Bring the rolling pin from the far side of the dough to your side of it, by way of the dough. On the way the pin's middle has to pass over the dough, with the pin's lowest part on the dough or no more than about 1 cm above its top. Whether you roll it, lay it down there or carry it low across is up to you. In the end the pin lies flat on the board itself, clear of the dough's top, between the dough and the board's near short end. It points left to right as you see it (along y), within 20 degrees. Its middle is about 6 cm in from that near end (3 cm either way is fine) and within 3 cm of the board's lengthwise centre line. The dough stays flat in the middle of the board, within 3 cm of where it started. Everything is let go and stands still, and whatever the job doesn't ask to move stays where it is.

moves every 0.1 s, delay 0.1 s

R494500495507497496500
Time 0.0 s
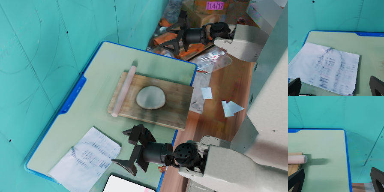C555 R518683448411535529531500595089e667676391 L479687333412536532533497594090e631676286

R489503489513493492500
R482501484516490491495
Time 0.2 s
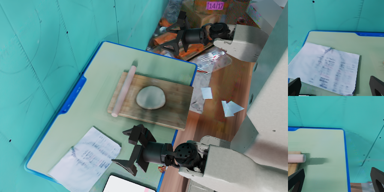C555 R516683445411536529527491596089e666677395 L479687333412536532533497594090e631676286

R480501486516491490495
R480502486515491490495
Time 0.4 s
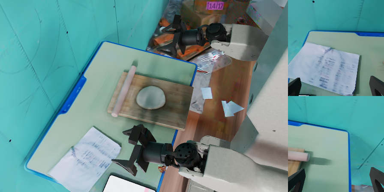C555 R513683442412538527522482596086e665678401 L479687333412536532533497594090e631676286

R480501487515490490500
R481501488515489489500
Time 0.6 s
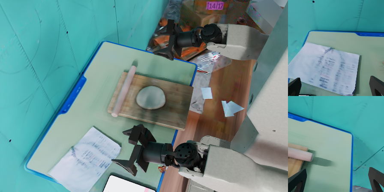C555 R508683438413542525512468594083e661679410 L479687333412536532533497594090e631676286

R482501489515489489500
R482500490514489489494
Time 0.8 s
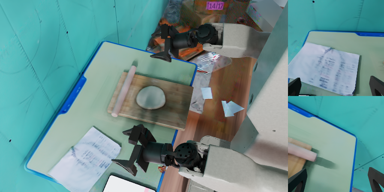C555 R504683434414546522501458591083e657679419 L479687333412536532533497594090e631676286

R482501491513489488494e471499542
R482500493512489488495e468497542
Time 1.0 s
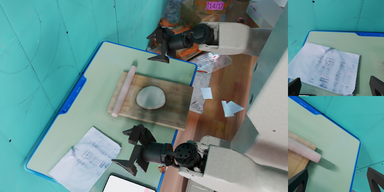C555 R502683431416551520492453588078e653679426 L479687333412536532533497594090e631676286

R482500493511489489500
R483500492510487488500
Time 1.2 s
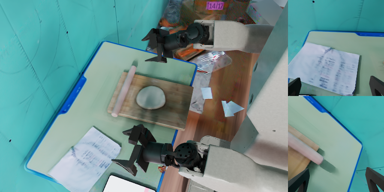C555 R498683428419556517481448583076e646678433 L479687333412536532533497594090e631676286

R484500498511488487500
R484499497509489488494e466504500
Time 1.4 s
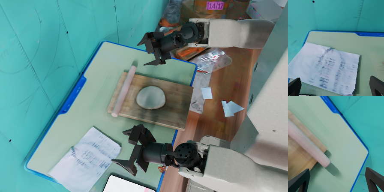C555 R495684426423563513467444576075e640677440 L479687333412536532533497594090e631676286

R484502488505488487494
R484502488504487487495
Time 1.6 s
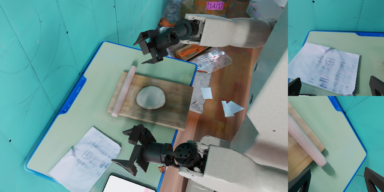C555 R492685422430571508452445569069e631678442 L479687333412536532533497594090e631676286

R484500496505487487500
R485500502505488486500e460489521
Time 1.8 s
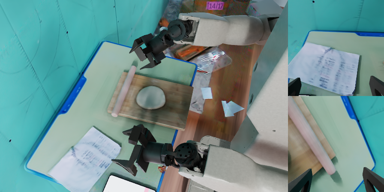C555 R490685418434575503443448564068e625676445 L479687333412536532533497594090e631676286

R485500501504487486500e459491511
R484501494500487486495
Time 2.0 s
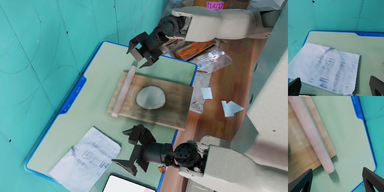C555 R488686420443582500433452556068e618674450 L479687333412536532533497594090e631676286

R487502491498487486495
R487502496498489486495e463492501
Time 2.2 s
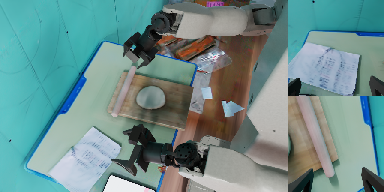C555 R486686416452587494422461549064e610672452 L479687333412536532533497594090e631676286

R489503498498490485500e465493498
R489504494496490485500
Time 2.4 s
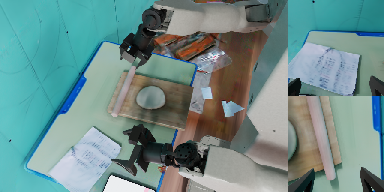C555 R483687416464593488414472542061e601669453 L479687333412536532533497594090e631676286

R492506491494489484500
R490504497494491485494
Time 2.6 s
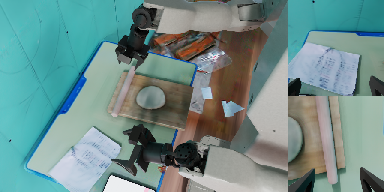C555 R483688414475595483408482536061e596668453 L479687333412536532533497594090e631676286

R492504498495492486494e469481510
R495503499497495491500e479481515
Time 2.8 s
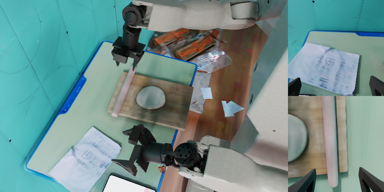C555 R481690412489596475404496529055e588664454 L479687333412536532533497594090e631676286

R496503501500499497500
R496504506
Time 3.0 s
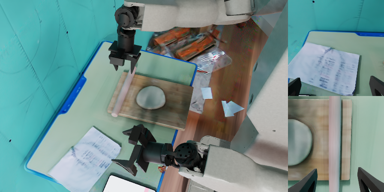C555 R480689410492596474403499526055e585662455 L479687333412536532533497594090e631676286

R499510501e498493509
R500511498e497491511
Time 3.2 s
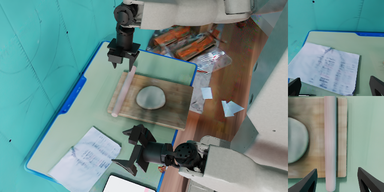C555 R479689410490596474404497527055e585661456 L479687333412536532533497594090e631676286

R501506503
R497500509
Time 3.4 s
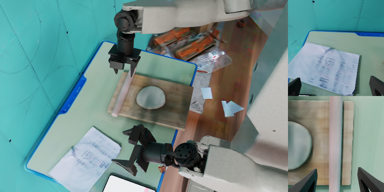C555 R480692408492596474403499526055e584660458 L479687333412536532533497594090e631676286

R499501506
R501503503
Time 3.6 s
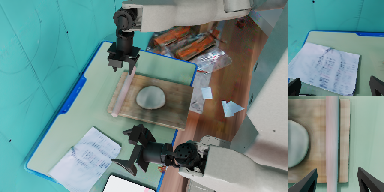C555 R479691409491596474403498526055e584659458 L479687333412536532533497594090e631676286

R502504503
R502504503
R501503503
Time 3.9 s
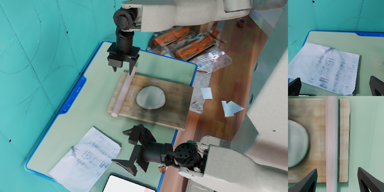C555 R479691409492596474404499527055e584659459 L479687333412536532533497594090e631676286

R501501502
hold
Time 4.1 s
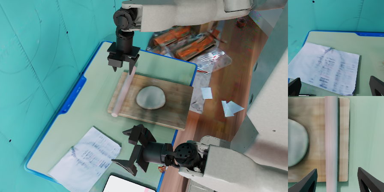C555 R479692410492596475404499527055e584659459 L479687333412536532533497594090e631676286

hold
hold
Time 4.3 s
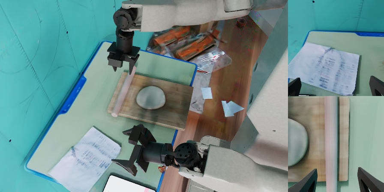C555 R479692410492596475404499527055e584659459 L479687333412536532533497594090e631676286

hold
R502514494
R504527488
R507537483
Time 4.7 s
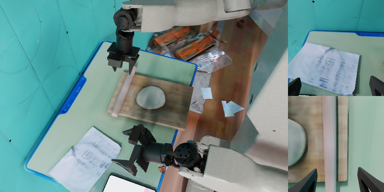C555 R478695411490597476404497529055e585661457 L479687333412536532533497594090e631676286

R508526484e503505495
R504522486e500502497
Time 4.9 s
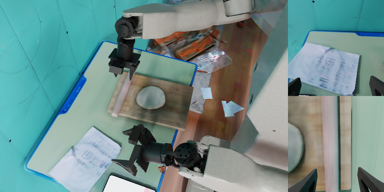C555 R481703406492597476404499528055e586662456 L479687333412536532533497594090e631676286

R497520493
R494518498
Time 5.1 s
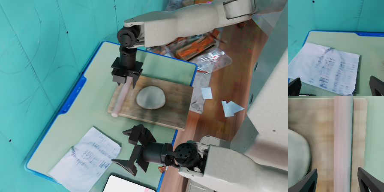C555 R481706404492596475404500527055e587663455 L479687333412536532533497594090e631676286

R499512496
R500510492
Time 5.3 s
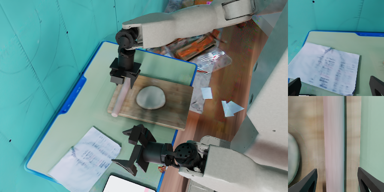C555 R480709406492597476404499529055e587663454 L479687333412536532533497594090e631676286

R500511492
R500509494
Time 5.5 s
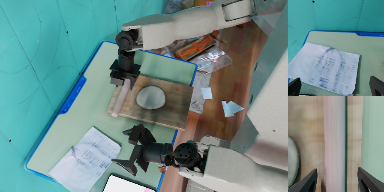C555 R479710405491597475404498528055e587664454 L479687333412536532533497594090e631676286

R501505496499500499495
R500502497499500499495
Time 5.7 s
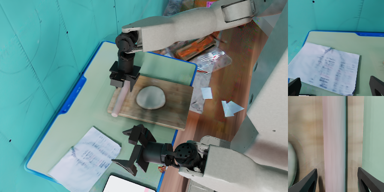C555 R480711404491596475404499529054e587664453 L479687333412536532533497594090e631676286

R500501497499499500490
R500500496500499500490
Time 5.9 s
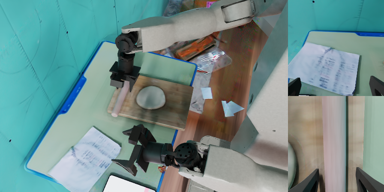C555 R480712404492597475404499529046e587664453 L479687333412536532533497594090e631676286

R501500497500499500490
R500499497499500500490
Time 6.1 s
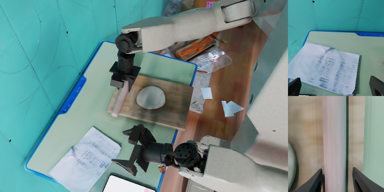C555 R479712404492596475404499528038e586664453 L479687333412536532533497594090e631676286

R500500498500500500490
R500501499500500500490
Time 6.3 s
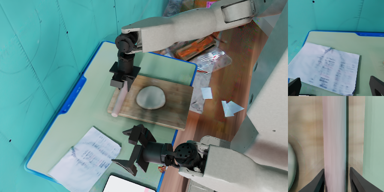C555 R479712404492596475404499528031e586664452 L479687333412536532533497594090e631676286

R500500499500500500490
R500500500500500500490
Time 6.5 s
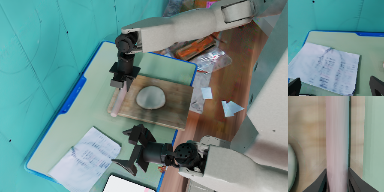C555 R479712404492596475404499528027e586665452 L479687333412536532533497594090e631676286

R500500500500500500495
R500500500500500500495
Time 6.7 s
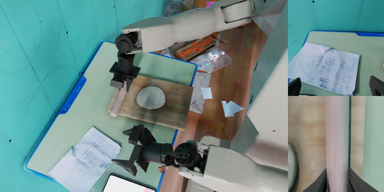C555 R479712404492596475404499528027e586665452 L479687333412536532533497594090e631676286

R503491499500500500495
R507482498500500500505
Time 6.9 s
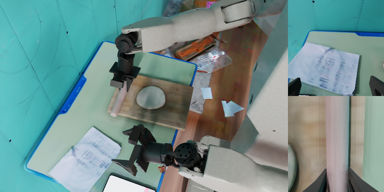C555 R480712404492596475404499528027e586664452 L479687333412536532533497594090e631676286

R505485499
R501495503
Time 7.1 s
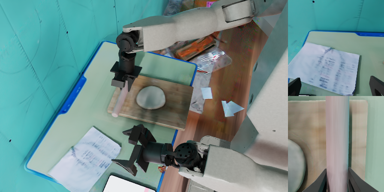C555 R482707401492596474404499527027e587664453 L479687333412536532533497594090e631676286

R500500504
R500500503
